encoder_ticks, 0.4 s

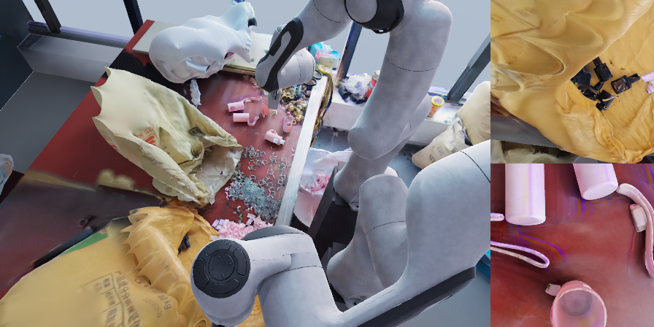R joints -37 8 1 -154 19 165 -16, 332 -408 94, 11 2 -99, 12 -99 -1, 16. L joints 14 -33 21 -152 13 119 69, 298 361 312, 0 -1 -100, 2 -100 1, 78. Camera 248 471 1002, 11 -53 -84, -98 -20 0
1622,2133,2061,291,2263,3931,1861,16,2203,1667,2281,320,2192,3405,2830,78

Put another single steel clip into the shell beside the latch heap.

1618,2188,2075,316,2292,3966,1838,12,2203,1667,2281,320,2192,3405,2830,78
